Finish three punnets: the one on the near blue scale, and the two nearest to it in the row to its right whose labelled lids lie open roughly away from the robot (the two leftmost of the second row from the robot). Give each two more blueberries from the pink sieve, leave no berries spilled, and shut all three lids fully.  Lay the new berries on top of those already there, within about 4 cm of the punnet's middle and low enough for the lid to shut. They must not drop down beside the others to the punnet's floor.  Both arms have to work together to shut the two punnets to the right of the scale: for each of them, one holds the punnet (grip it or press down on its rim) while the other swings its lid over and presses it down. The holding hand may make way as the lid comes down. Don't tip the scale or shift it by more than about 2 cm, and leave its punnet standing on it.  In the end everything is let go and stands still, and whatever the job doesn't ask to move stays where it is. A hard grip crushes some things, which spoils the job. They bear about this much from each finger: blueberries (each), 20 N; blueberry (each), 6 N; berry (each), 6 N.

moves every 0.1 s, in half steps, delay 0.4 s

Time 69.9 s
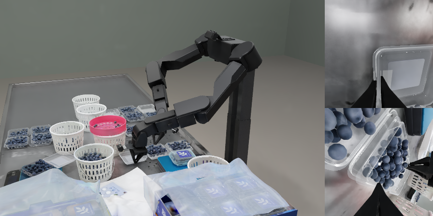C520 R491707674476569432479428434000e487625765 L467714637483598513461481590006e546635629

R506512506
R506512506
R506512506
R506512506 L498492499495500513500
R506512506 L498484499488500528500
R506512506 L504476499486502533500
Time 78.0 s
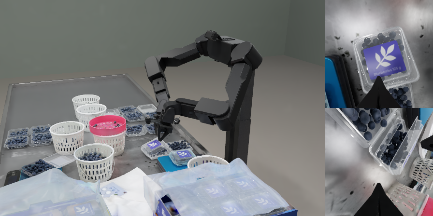C520 R493699688475572435476430432000e485621780 L498697659473596497484499599000e566637614

R493474512483530483500 L503536492
R486468510483530488500 L503536491
R483468511484532486500 L499522496
R488470510484532486500 L498512499
R488470510484532486500 L498510499
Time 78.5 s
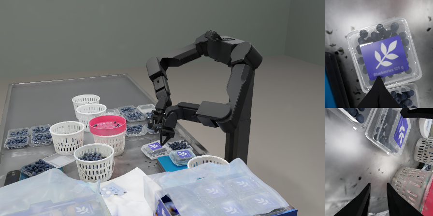C520 R489697696465570438455429445025e487624790 L500703659472596496485499599000e569640615

R488470510484532486500 L498512499
R483470511483532488500 L498488499496506501500
R483470511483530488500 L498464499492516504500
R486472510484530486500 L493448508488524509500
R484470509483532488500e518524519 L485436512487528512500
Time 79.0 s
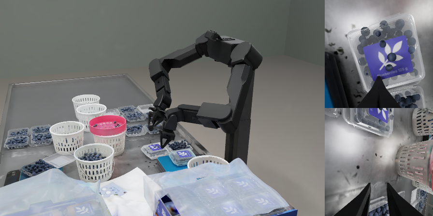C520 R483694702454569444433432470025e490628799 L500705659472596496485500599000e569641615

R483472507483532488500e518526515 L482448515486532514500
R485476505482532485500 L481464518486534516500e490480492
R480474503483532488500 L485482524484534514500e487490500
R480472503483532488500 L483488530484534514500
R480476501483532488500 L481490542484536514500
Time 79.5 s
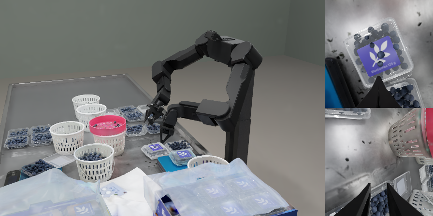C520 R477692709446570454421438500025e494633804 L499698662468594494501506600000e567638614

R482478498483532488500 L472484543486534516500
R481480495485532488500 L470486553486536514500
R481480487483532488500 L472490549484536514500
R475482487483530488500 L470490542484536515500
R463488495485532488500 L470492536484534514500
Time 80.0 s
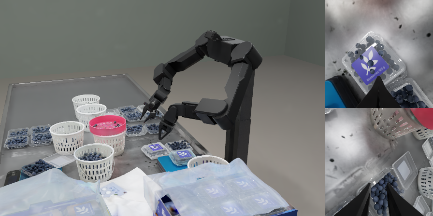C520 R471691715441573465420449531025e498638807 L496697668456589493529522593000e564635615

R454492498485534488500e508524477 L470492536484532514500
R452496491486534486500e508526471 L467492539484532515500
R452502485484536486500 L469492540482534515500
R449500482485536488500 L469492540482534515500e469490521
R449504482486536486500 L467492537484534515500e472490520
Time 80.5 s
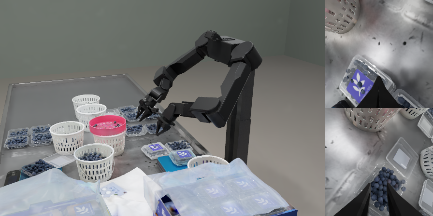C520 R464689718440576475428462558025e500642804 L492696680445583499553536576000e557633618

R449506477486534486500 L467494537486530514500
R445502476485536488500 L468494535483532513500
R443500475485536488500 L467490539482534515500
R441498474485536488500 L466488536483534517500
R439494474484538490500 L469492538484532515500
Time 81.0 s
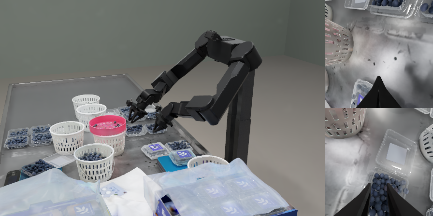C520 R453693718444582486446476581025e501647796 L488697691436577508568552552000e550632623

R440504472489526494500 L468494535482532515500
R443516469492514497500 L467492539482534515500
R450522473494508498500 L464492536482534515500
R458522476496506501500 L462492533482532515500
R471502479 L462496529482530515500e470480530
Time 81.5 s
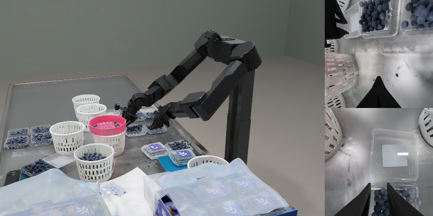C520 R443700716451587495471489595025e501650784 L483697702432571519573564522000e542628628

R486484480 L460498528484530515500e471482532
R487470476495500502500 L453502523487524512500
R487470476493500502500 L451504518487520512500
R485470476493500502500 L450500514488514510500
R487470478495500502500 L461502509491510507500
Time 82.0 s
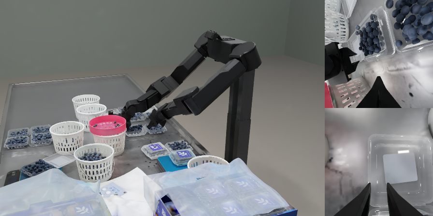C520 R435709714452588498476489596025e501650775 L478698712432567531568573491000e535624636

R490476481 L464498506492510510500
R498488487 L468498501493508508500
R502496494 L470496500494506506500
R501498496 L470492502494506506500
R499498497 L471492504494506506500
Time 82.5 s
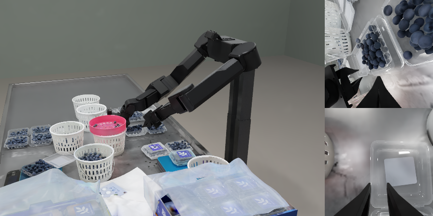C520 R434706712451587496476491597025e500649774 L472701718434565538561576477000e530623643

L471492504494506506500e493498514
L474492501494506506500e495498509
L477490500
L484490503
L491490507
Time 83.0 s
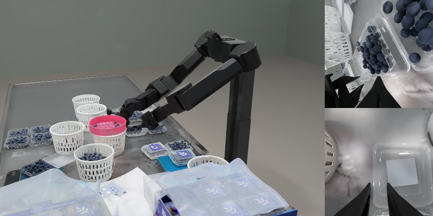C520 R434705711451587496475491597025e500649774 L468703720435565539558576470000e528623647

L491488507
L491490507
L492490505
L490490503
L494492500
L496496501
L497498501
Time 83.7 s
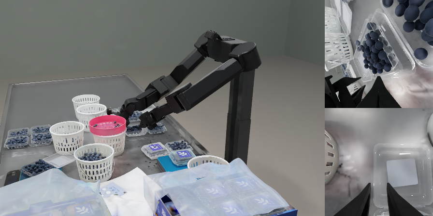C520 R434705711451587495475491597025e500649773 L466703719434564539556576468000e528623647

L497496501
L498498499
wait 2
R500504500 L501504498
R498510499 L504508499
R497512501 L506512500
R497514503 L506518500
R494514504 L506522502
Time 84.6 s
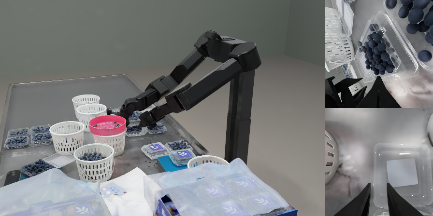C520 R434705711451587495475491597025e500649773 L466702720434564539555577468000e527623648

R497512503 L509522503
R495512502 L513526505
R492514504 L514526503
R496512505 L512524502
R496512505 L515524501
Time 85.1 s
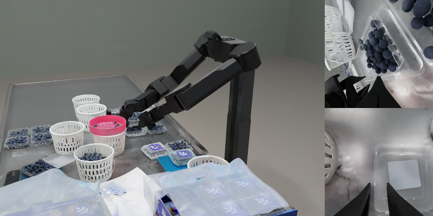C520 R433707711451587495475491596025e500649772 L464702719433563539554578468000e527623648

R494514504 L516524502
R497512503 L517524500
R496512505 L520526499e510522495
R492512504 L520526497e513522494
R495512502 L522528493
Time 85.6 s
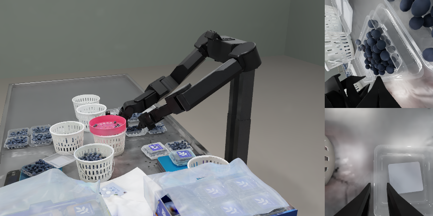C520 R431709711451587495475491596025e500649771 L464704719433563539554578468000e528625649

R497512503 L517522489
R499508504 L516520486
R500506506 L516524485
R499504504 L519526482
R499504504 L518528479
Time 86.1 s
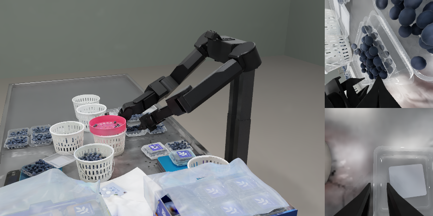C520 R430711710451587495475491596025e500648769 L466706721433563540554578467000e528627649

R499502504 L518528475
L520528475
L518528475
L520530475
L520532475
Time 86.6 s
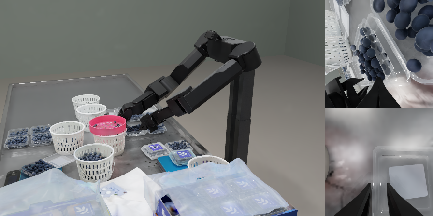C520 R430712711451587496475491597025e500648769 L467707721433562541553578468000e529628649

L520534473
L520534473498498495500
L520536473498498495500
L520536473498496493500
L500500500500500500500
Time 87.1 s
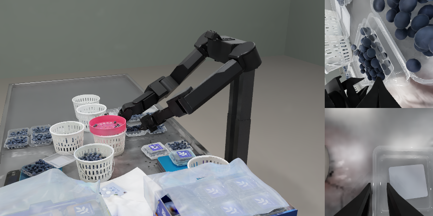C520 R430712711451587496475491597025e500648769 L467707721432561541552579468000e529628649

hold
L503504499
L505508493
L506502489
L505494487
L506492483
L506490483
L505502481
L503510480
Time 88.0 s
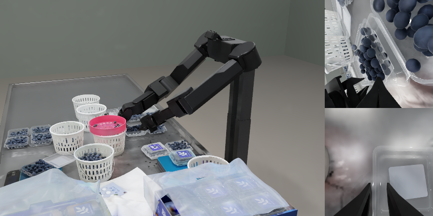C520 R430712711452587496475491597025e500648769 L467707721432561542552579468000e529629648

R495502496 L504516482
R489504494 L505520485
R491504495 L504524482
R498504493 L505526485
R504506495 L511528487
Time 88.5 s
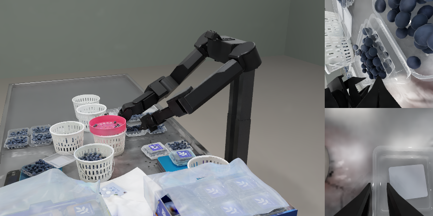C520 R430712711452587496475491597025e500648768 L467706721433561543551580468000e529628648

R504504495 L513528488
R505502493 L514526490
R505502493 L512526490
R505502493 L514526490
R504502495 L514526490
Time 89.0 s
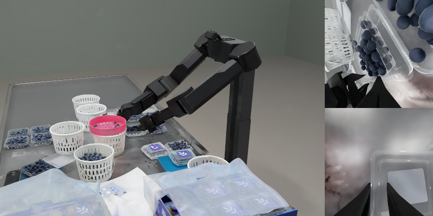C520 R428713711451587496476491597025e499647767 L465707719432560542551580468000e530628648

L516524491
L516524491
L515524493
L515522495
L515522495
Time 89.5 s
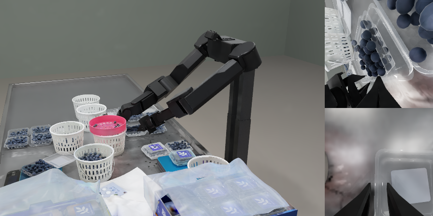C520 R428713710451587496476491597025e499647766 L465707718431559542550580469000e530629648

L515522493
R501500503502502501500 L515524493
R499500504 L515524495
R500500500500500500495 L515524495
R500500500500502500495 L515524493
R499500502502502501495 L516524491
R500500500500500500495 L515524493
R501502503500500500495 L515524493
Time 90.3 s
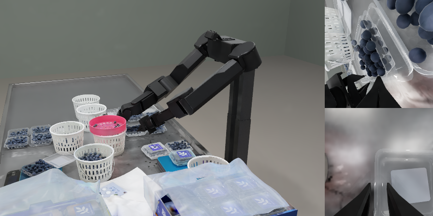C520 R428713710451587496476491597025e499647766 L465707718431559542550581469000e530629648

R499500504502500501495 L515524493
R499498504502500501495 L515524493
R499500502500500500495 L515524493
R499502502500500500495 L515524493
R499500502500500500495 L515524493
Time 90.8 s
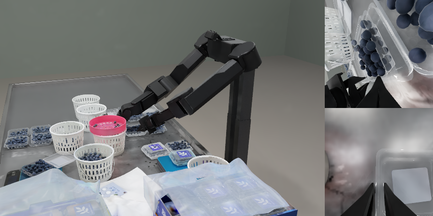C520 R428713710451587496476491597015e499647766 L465707718431559542550581469000e530629648

L515524493
L515524493
L515524493
L515524493
R500500500500500500509 L515524493
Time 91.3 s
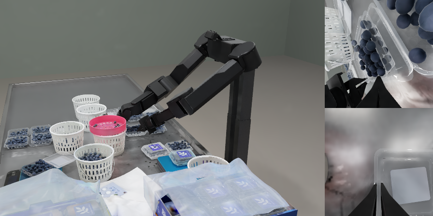C520 R428713710451587496477491597006e499647766 L465707718431559542550581469000e530629648

L515524493
L515524493
L515524493
R501490498499502502500 L515524493
R501480498499504504500 L515524493
R501472498 L515524493
R502466494498500506500 L515524493
R506466496497502508500 L515524493
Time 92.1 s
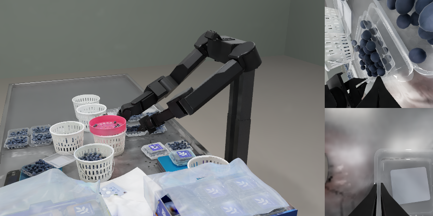C520 R428713710451587496477491597006e499647766 L465707718431559542550581469000e530629648

R510468497495502507500 L515524493
R515476501496500505500 L515524493
R518478504496500505500 L515524493
R519478505496500505500 L515524493
R523478502495500507500 L515524493
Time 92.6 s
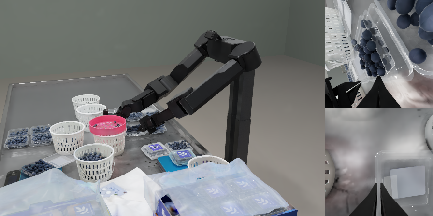C520 R428706710448585498482492598005e499647768 L465707719431559542550581470000e530629648

R527482501495500507500 L516524491
R530486500496498505500 L515524493
R522494499 L515524493
R519494500499498502500 L515524493
R520496503499500502500 L515524493
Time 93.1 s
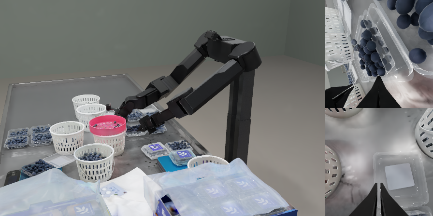C520 R431699712444583496485495599005e500649773 L465707719431559542550581470000e530629648

R522496504497498503500 L515524493
R518502504 L515524493
R516500504 L515524493
R518498504499498502500 L515524493
R519498505499498504500 L515524493
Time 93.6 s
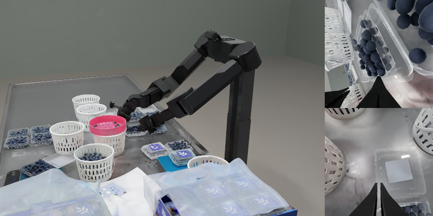C520 R435696712442581494486497599005e501651776 L465707719431559542550581470000e530629648

R519504505 L516524491
R514504503 L515524493
R508502501 L515524493
R506502502 L515524493
R506504502 L515524493
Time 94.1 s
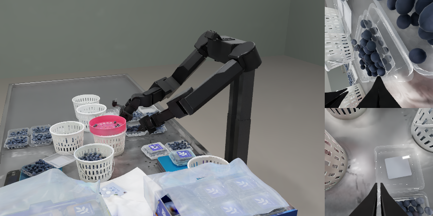C520 R438695713441580493486499599005e503653779 L465707719431559542550581470000e530629648

R506504502 L515524493
R506504502 L515524493
R504504501 L515524493
L515524493
L516524491
L515524493
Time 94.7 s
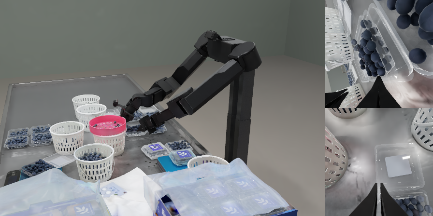C520 R439695713441580493486498599005e503653779 L465707719431559542550581470000e530629648

R492512497507498498519 L515524493
R485522495515496495519 L515524493
R475528493520498492512 L516524491
R464522489521498495500 L515524493
R463518484520498497500 L515524495
R467524490521498495500 L515524493
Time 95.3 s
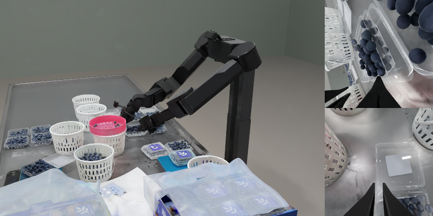C520 R439697713442581494484496599017e503653779 L465707719431559542550581470000e530629648

R469524497519500494500 L516524491
R468520499514502497500 L516524491
R472516501507502498500 L515524495
R478514501 L515522495
R485506501 L515524493
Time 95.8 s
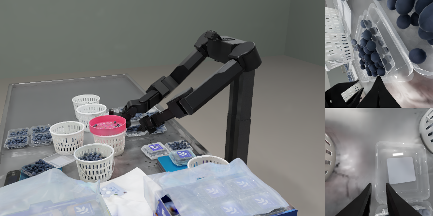C520 R434706711446584506479480596023e500648769 L465707719431559542550581470000e530629648

R484500496 L516524491
R482496491 L515524493
R486494491 L515524493
R488494493 L515524493
R485498495 L515524493
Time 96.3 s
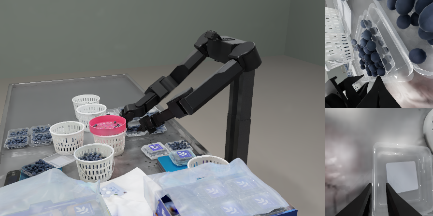C520 R431711713447584511478474594023e499646764 L465707719431559542550581470000e530629648

R483498494 L515524493
R485496495 L515524493
R488496498 L515524493
R490498498 L515524493
R492498499 L516524491
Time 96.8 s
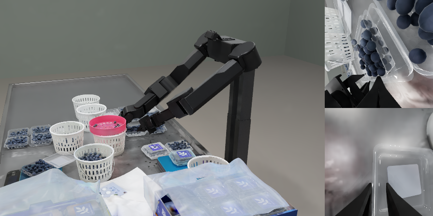C520 R429713712447584511478474594023e499646762 L465707719431559542550581470000e530629648

R494498500 L515524493
R494498500 L515524493
R494498500 L515524493
R496498501 L515524493
R496498501 L515524493
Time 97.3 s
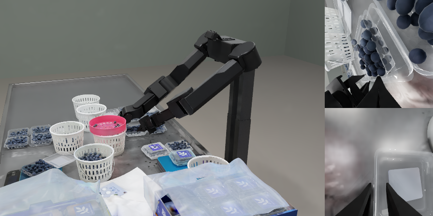C520 R428713712447584510478474594023e499645760 L465707719431559542550581470000e530629648

R496498501 L515524493
R496498501 L515524493
R498498499 L515524493
R498498499 L516524491
L516524491
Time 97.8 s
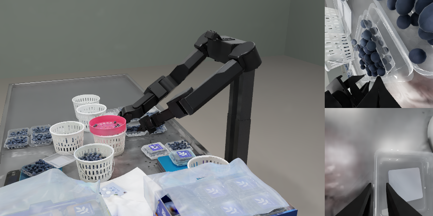C520 R428713712447584510478475594023e499645760 L465707719431559542550581470000e530629648

L515524493
L515522495
L515524493
R499498497 L516526491
R498498495 L516530491
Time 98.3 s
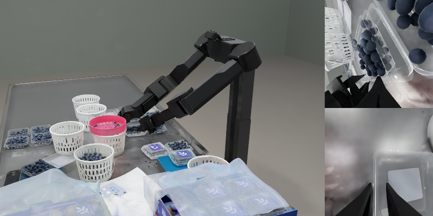C520 R428713712448585511479475595023e499645759 L465707719431559542550581470000e530629648

R498496495500500500483 L516530491
R499498496500500500483 L516528491498500495500
R500496494499500502493 L517528489496500494500
R501496496 L516528491496498494500
R503498492 L518528492498500495500
R500498494 L518528492498500495500
R502498494 L516528491496498494500
R502498494 L517528493496500492500
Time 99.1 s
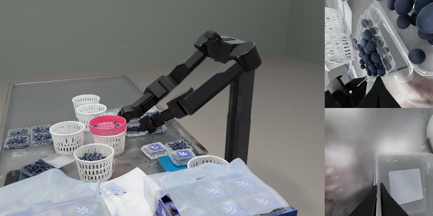C520 R427713712448584511480475595005e499644759 L464707718431558543550581470000e530629648

R502500494 L518528492496500492500
L516528491496500494500
R501494498498498512500 L516528491496500494500
R501486496493498525500 L517528489496498494500
R503480497493498525500 L520528492496500492500
R504482501495502519500 L519528494498500493500
R508486501497502514500 L520528492496500494500
R511484498497502508500 L520528492496500492500
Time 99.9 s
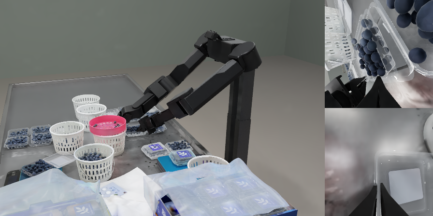C520 R427712711443581511482475595005e499645759 L464707718430558542550581470000e530629648

R513492494 L521528495496502492500
R512492496497502501500 L520528492496502492500
R509492503497504501500 L520528492496500492500
R509490503497504501500 L520528492496500494500
R511492504 L519526494496500494500
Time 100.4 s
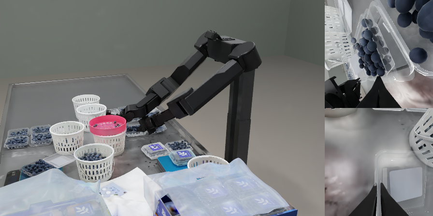C520 R426706712433574510489477597005e501649763 L464707718430558542549582470000e530630648

R512492502498502499500 L521528495496502492500
R511492506498504499500 L521528495496502492500
R506496506 L520528492496500492500
R502500505 L520528492496500492500
R502502507 L520526492496500494500
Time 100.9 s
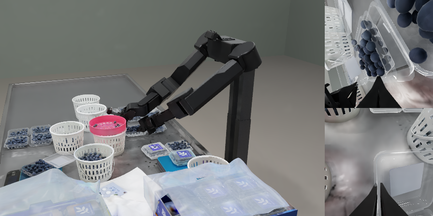C520 R428703711433574511493480598005e501649763 L464707718430558542550582470000e530630648

R502502507 L520526492496500494500
R502502507 L521528495496502492500
R502502507 L521528495496502492500
R500502506 L520528492496500492500
R499504508 L520528492496500494500
R499504508 L520526492496500494500
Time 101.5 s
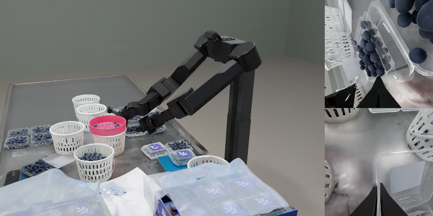C520 R429702711434574511495481598004e501649763 L464707718430558542550582470000e530630648

R499504508 L521528495496500492500
R500504506 L521526495496502492500
R501504504 L521526495496502492500
R501504503 L520528492496500494500
R501504503 L521526495496500494500
R501504503 L521528495496502492500
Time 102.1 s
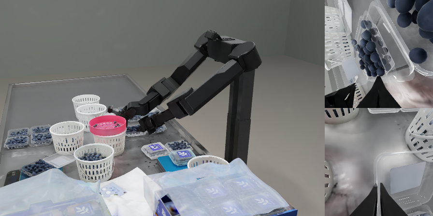C520 R429702711433574511495481598004e501649764 L464707718430558542550582470000e530630648

L521528495496502492500
L520526492496500492500
L520528492496500492500
L519526494496500494500
R506496502496504499500 L519526494496500494500
R512488502494506500500 L521528495496502492500
R518482502491506497500 L521528495496502492500
R522480497489506496500 L520526492496500494500
R523480496489506496500 L520526492496500494500
R524482494487504495500 L520528492496500492500
R521484495487504495500 L519526494496500492500
R519486494489502496500 L519526494496500494500
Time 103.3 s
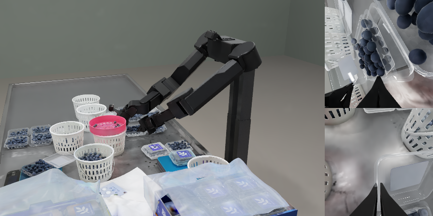C520 R431700713434575512499483599004e501650766 L464707718431558543550582470000e530630648

R517488495491502497500 L520526492496500494500
R510490495492502499500 L520528492496500492500
R510490495492502499500 L519526494496500492500
R512490496491502497500 L519526494496500494500
R514490497489502496500 L520526492496500494500
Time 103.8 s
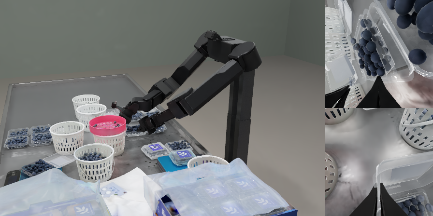C520 R436697713437577509502490599004e502651770 L464707718431558543550582470000e530630648

R510490497491502497500 L520526492496500492500
R504490495494500498500 L520526492496500492500
R499492496 L521526495496502494500
R498492495 L521526495496502494500
R498492495 L521526495496500492500
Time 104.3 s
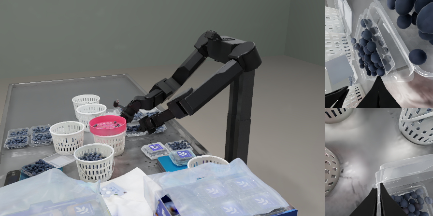C520 R439696714438579506503494600004e503653772 L464707718431558543550582470000e530630648

R498492495 L521526495496500492500
R498492495 L521526495496502494500
R498494495 L521526495496502494500
R498492495 L521526495498500493500
R499494496 L521526495498500493500
R499494496 L521526495496502492500
R499494496 L520526497496502494500
